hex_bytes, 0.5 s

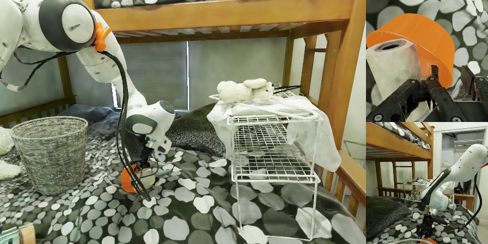R -228 474 865, -49 83 26, -46 -50 74, 37. Camera 560, -1 30 95, 100 4 0

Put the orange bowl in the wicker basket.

7FC8047FD800800800958
